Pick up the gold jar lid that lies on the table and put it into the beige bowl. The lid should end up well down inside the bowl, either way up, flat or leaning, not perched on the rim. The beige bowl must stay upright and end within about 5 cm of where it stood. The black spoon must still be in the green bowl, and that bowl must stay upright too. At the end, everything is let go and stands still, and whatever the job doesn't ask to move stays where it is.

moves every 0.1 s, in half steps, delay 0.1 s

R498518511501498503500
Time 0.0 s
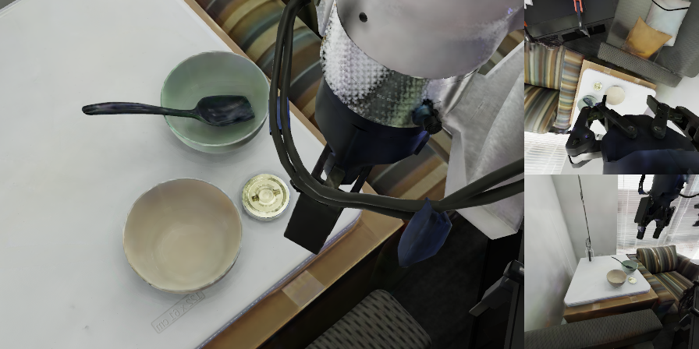C565 R512628304489599493451489414087e632525312

R496534523504494505500
R493554535507492508500
R491560539506492510500
R494548531504494509500
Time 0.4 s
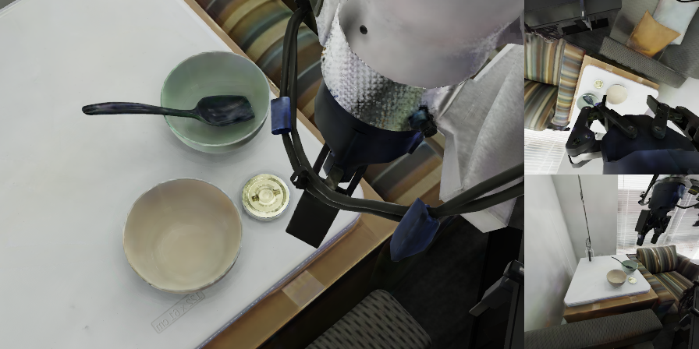C565 R511637309485599496456489411087e630525313

R494550531505494507500
R494552531507492508500
R494564538507492508500
R494564538507492508500
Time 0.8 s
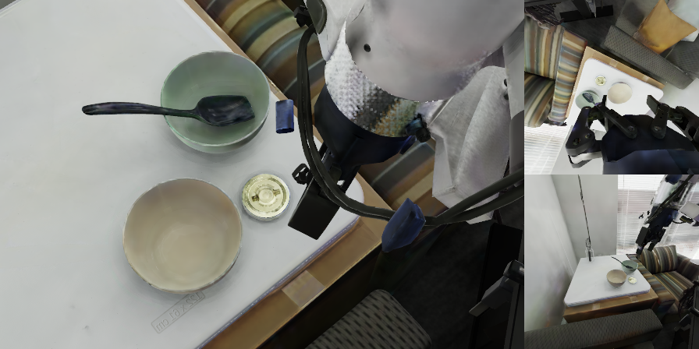C565 R511649316480598499461491408087e624525315

R492560534507492508500
R493560533506492510500
R494564534506492510500
R493564533507492508500
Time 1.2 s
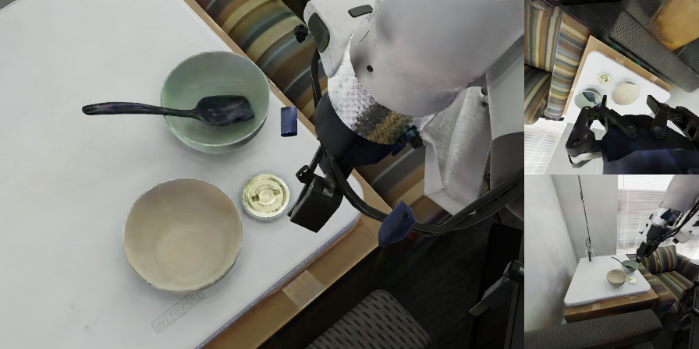C565 R510662323474596501467492406087e613527319

R493562533507492508500
R491562532506492510500
R492564530506492510500
R491564527505492507500
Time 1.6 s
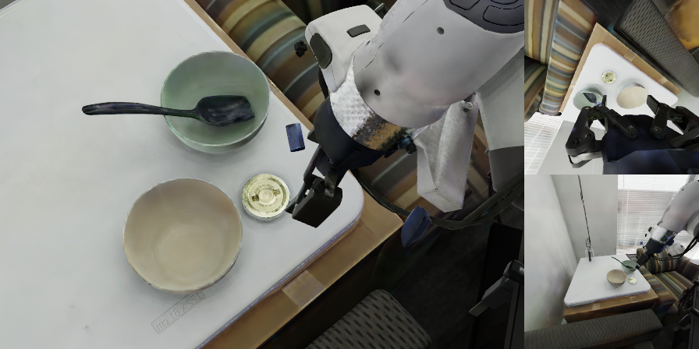C565 R509676329468595504474495404087e599531323

R488562525507492508500
R486562529507492511500
R489554519506492510500
R487554523505494507500
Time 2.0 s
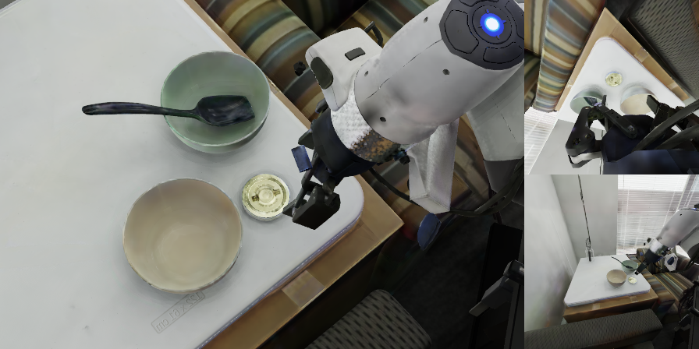C565 R507689334462592505480497402087e583540320

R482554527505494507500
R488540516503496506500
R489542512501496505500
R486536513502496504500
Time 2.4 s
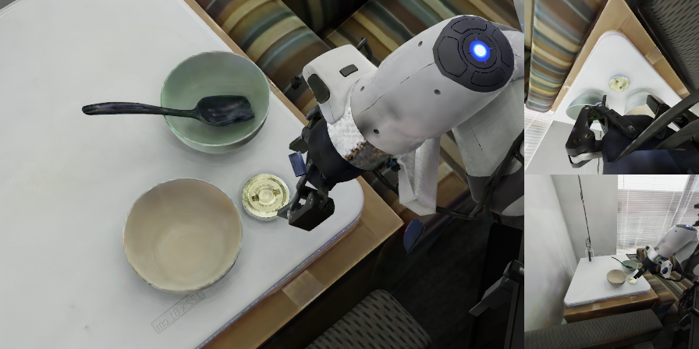C565 R505698337458591506484499401087e572550318

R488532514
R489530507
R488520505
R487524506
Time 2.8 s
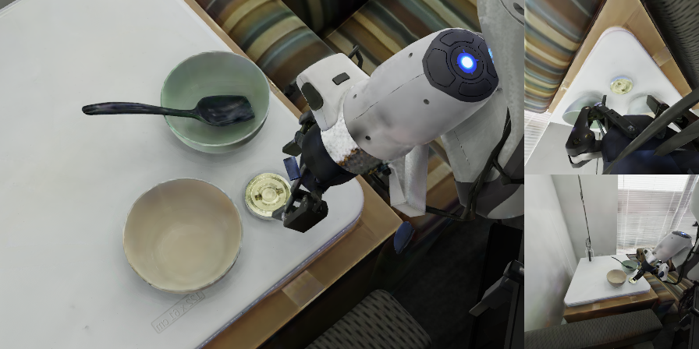C565 R503704339458590506485500401087e567556318

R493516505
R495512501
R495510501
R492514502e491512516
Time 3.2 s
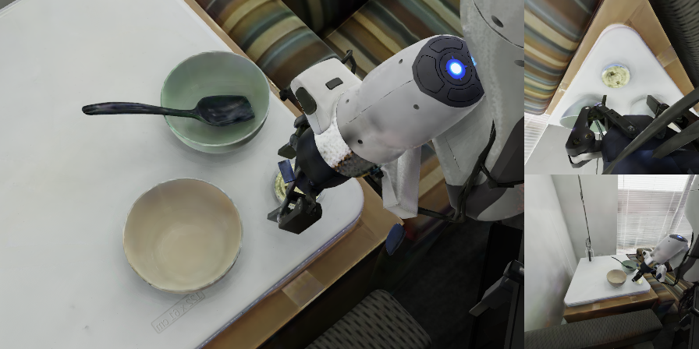C565 R502708340458590506485500401087e564559319

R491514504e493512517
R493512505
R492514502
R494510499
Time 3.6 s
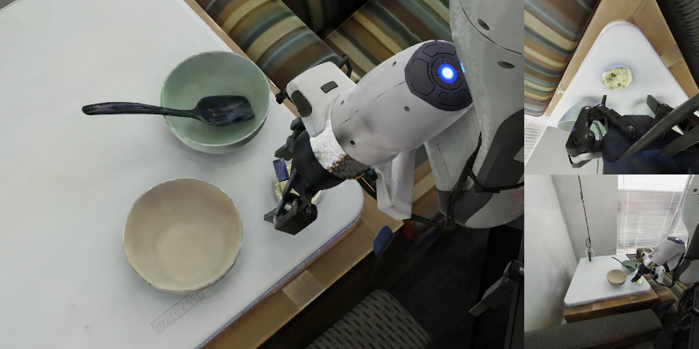C565 R501711340458590506485500401087e563561321

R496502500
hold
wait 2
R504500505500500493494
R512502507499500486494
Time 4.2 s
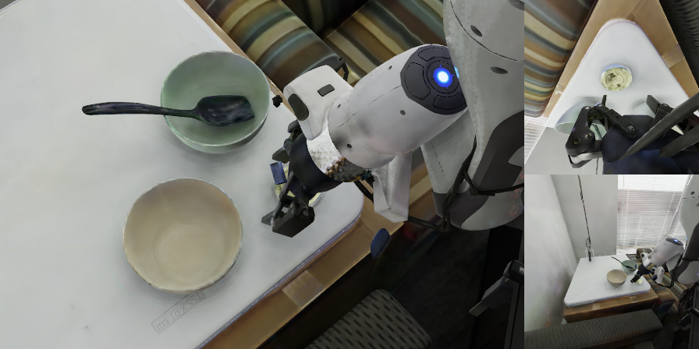C565 R501712340459591506485500401086e563561323

R520504509496500475495
R525504512495500469500
R524506514492500465500
R523506513494500466500
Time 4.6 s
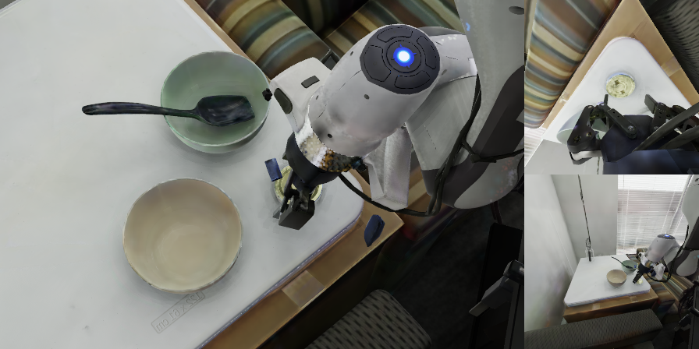C565 R507713343479598504484500401081e568556332

R511506504496500479500
R508506498497500485500
R515510495496500484500
R507508504496500486500
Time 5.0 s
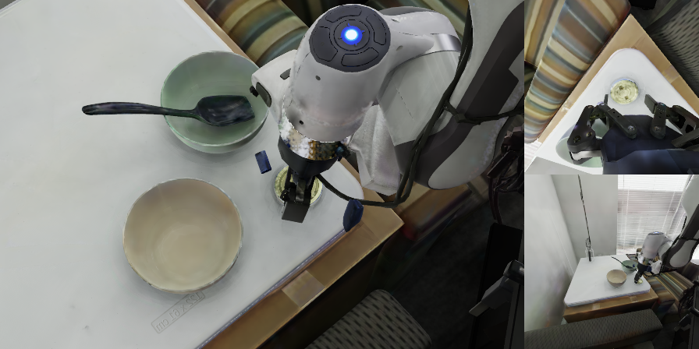C565 R510714343494600501484500401081e571555342

R502508508498500492500
R508514498499498490500
R505510496498498492500
R498506503
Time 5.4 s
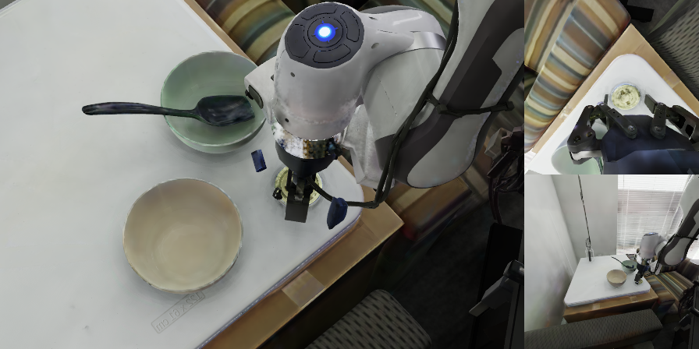C565 R511716344500600500484500401081e572556345

R502510504
R501512498
R498508499
R497504501
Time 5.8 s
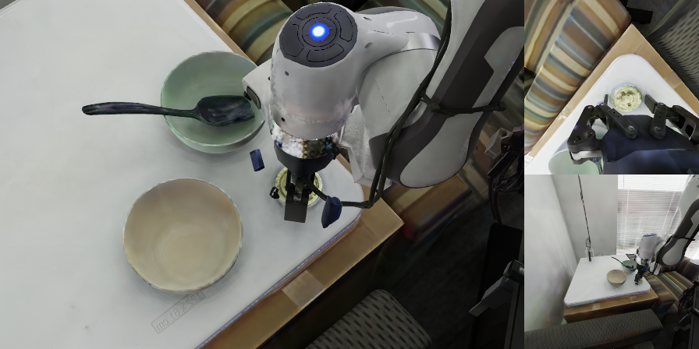C565 R511717344500600500484500401081e571557346

hold
hold
hold
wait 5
R500500500500500500460
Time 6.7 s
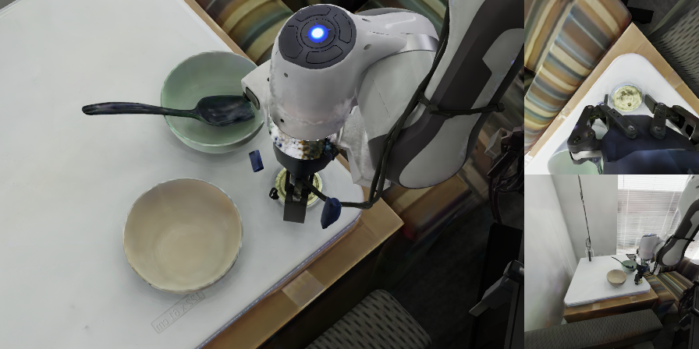C565 R511717344500600500484500401081e571557346

R500500500500500500460
R500500500500500500460
R500500500500500500460
R500500500500500500460
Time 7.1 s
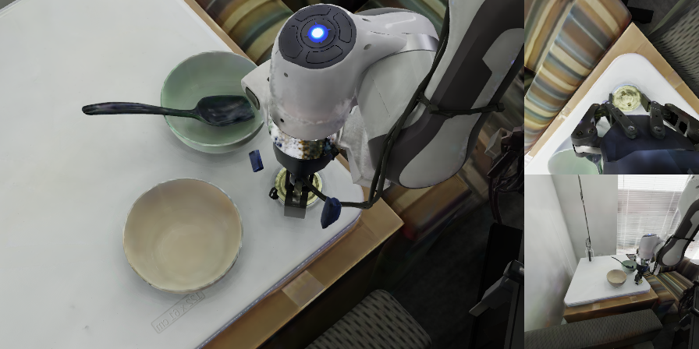C565 R511717344500600500484500401065e571557346

R500500500500500500460
R500500500500500500460
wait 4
R500480500
R498458499
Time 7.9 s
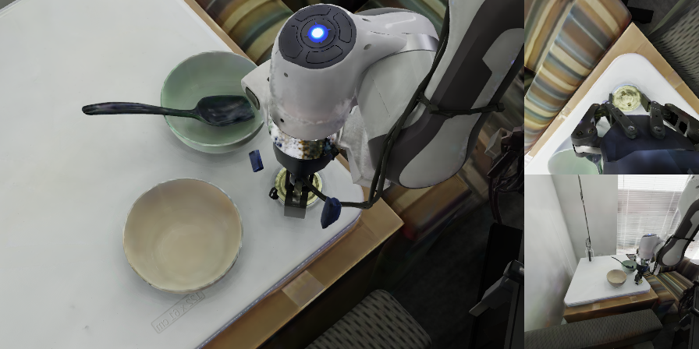C565 R511717345500600500484500401065e572555345

R492424493
R488410489
R468410475
R454416464
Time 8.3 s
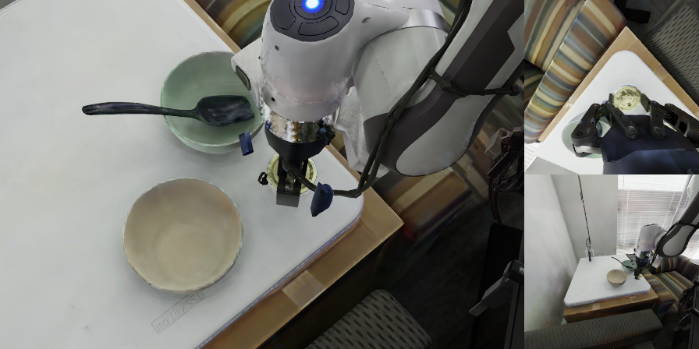C565 R506700342499600500484500401065e578548343

R447440460
R448460466
R459480474
R453488469
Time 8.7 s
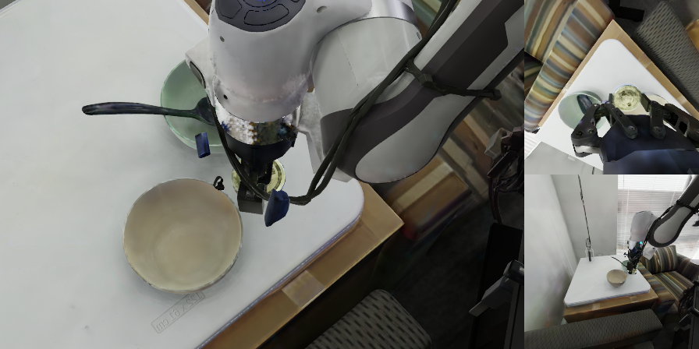C565 R495691335500600500485500401065e580546339

R448490466
R460494473
R465500477
R465504480
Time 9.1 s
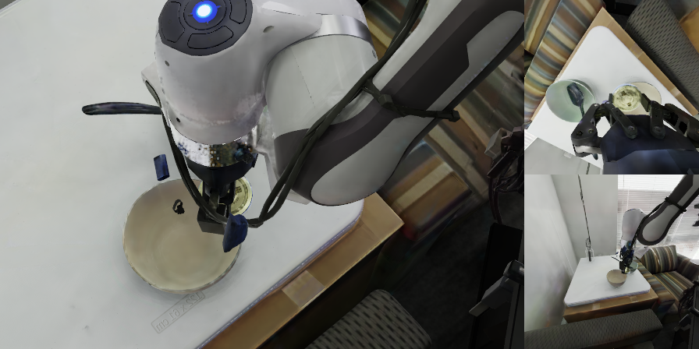C565 R487689329500600500484500401065e575549338

R468504479
R475504483
R478502490
R477506487
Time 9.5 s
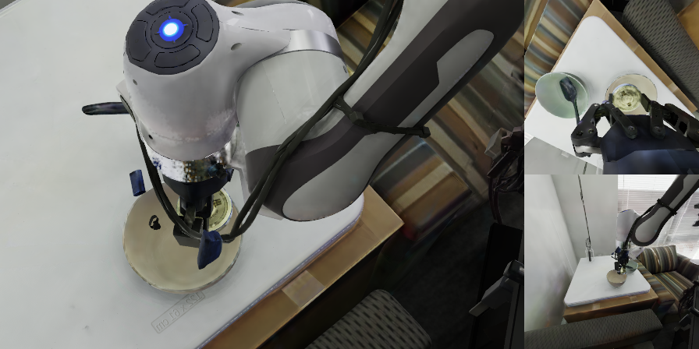C565 R480691325500600500484500401065e572552337

R487504490
R491502495
R491502495
R488504493
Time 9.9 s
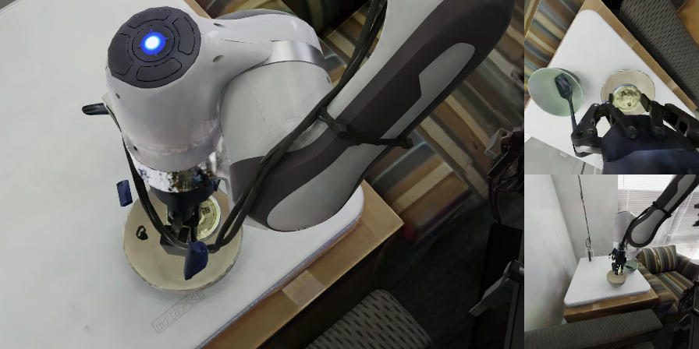C565 R478692323500600500484500401065e570554336

R488506493
R490504494
R490504494
R493502496
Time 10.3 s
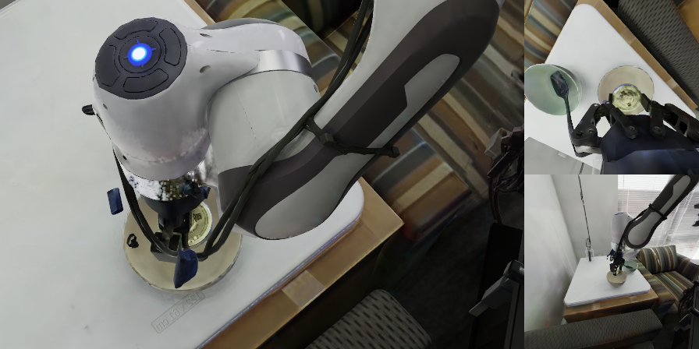C565 R475693322500600500484500401065e568556336

hold
hold
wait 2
R501516498
R501534498
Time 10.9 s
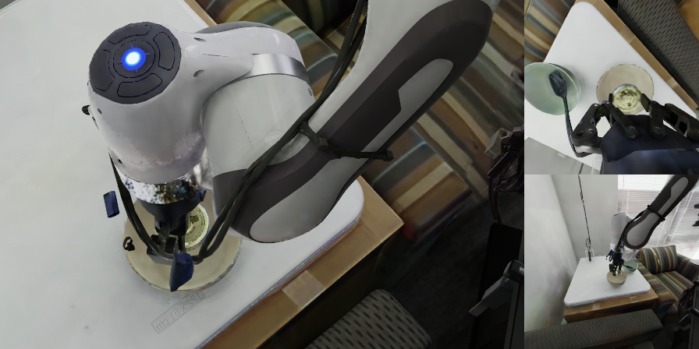C565 R475694322500600500484500401064e567558336

R500554500
R496552500
R496530500
R496522500
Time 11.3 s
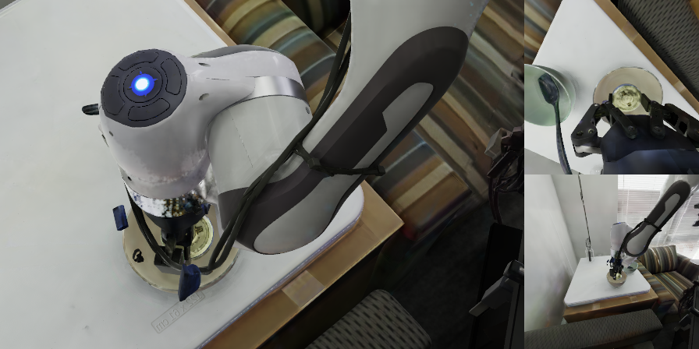C565 R475704321500600500485500401064e564563336

R499522502
R499528502
R497516501
R496510500
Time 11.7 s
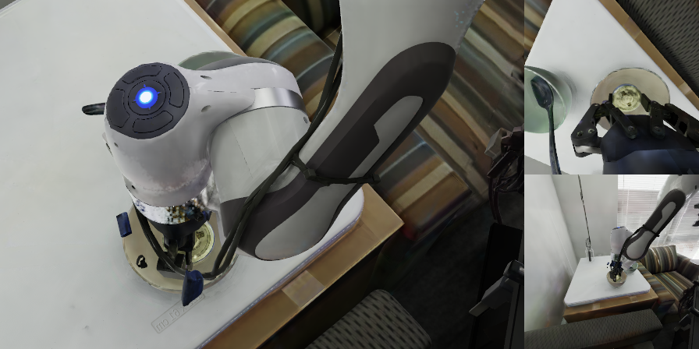C565 R475708322500600500485500401064e562565336

R498510499
R500518500
R497514501
R497512501
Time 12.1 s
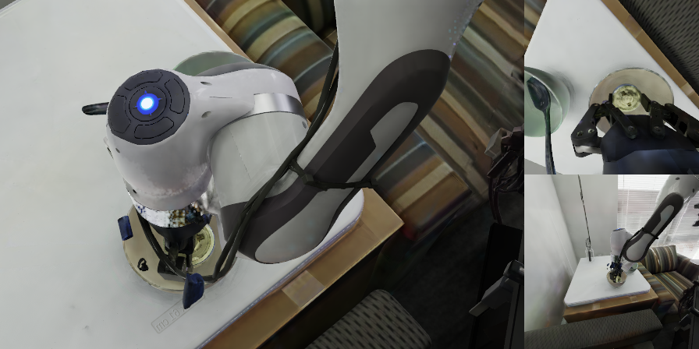C565 R475710322500600500485500401064e561567336

R498512499
R498510499500502500514
R497506501500502500509
R497500501500500500509
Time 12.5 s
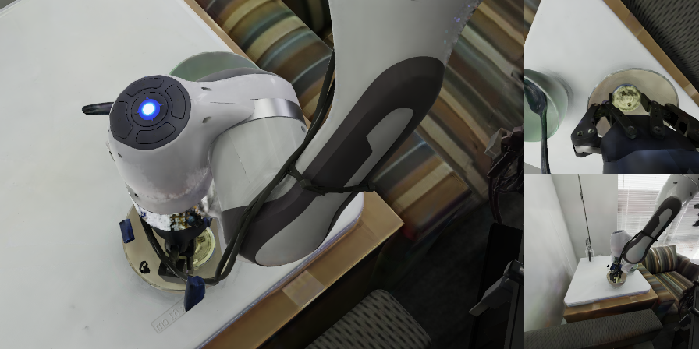C565 R475712322500600500484500401070e560568336

hold
hold
hold
hold
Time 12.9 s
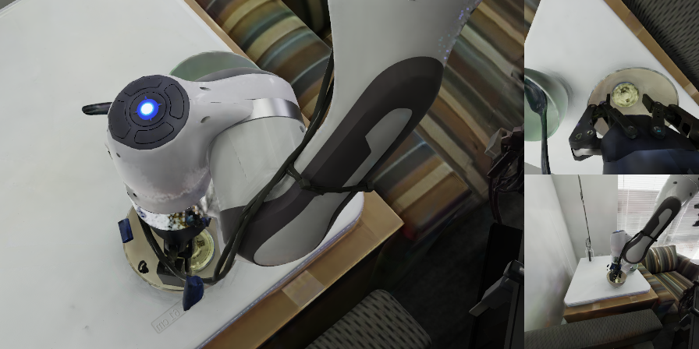C565 R475712322501600500484500401073e561567335

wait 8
R500482500
R500464500
R503432499500500500515
R505416499500500500515
R507406500500500500512
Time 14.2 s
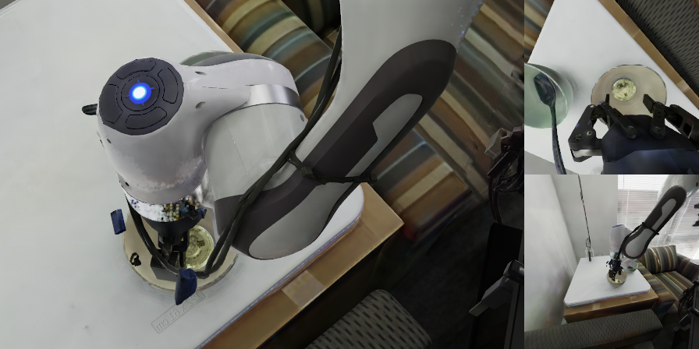C565 R474700322500600500484500401085e565561335

R505406499
R505424499
R505442499
R505476499
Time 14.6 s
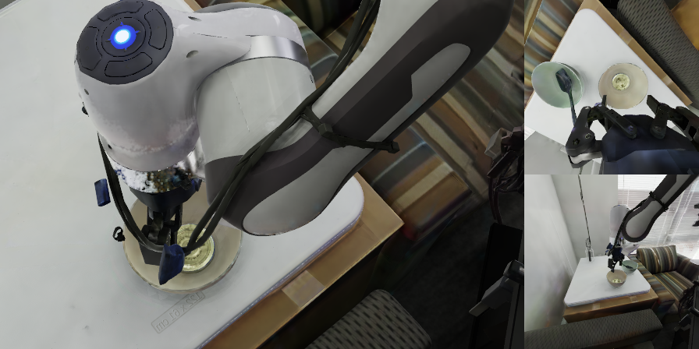C565 R474684321500600500484500401088e571552334

R504494500
R504502500
hold
hold
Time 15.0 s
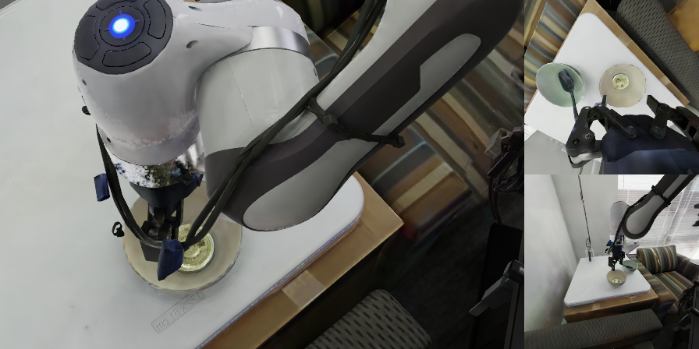C565 R475683321500600500484500401088e572551334

hold
hold
hold
hold
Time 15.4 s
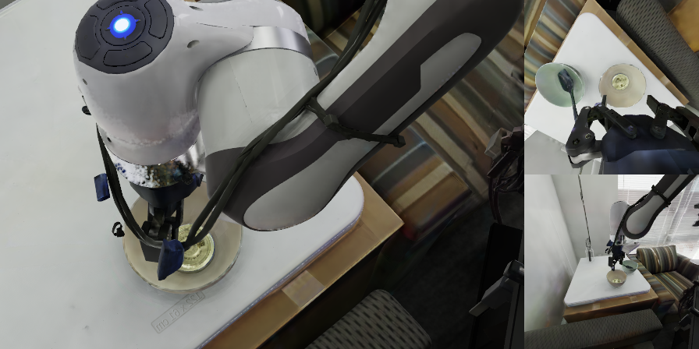C565 R475683321500600500484500401088e572551334

hold
hold
hold
hold
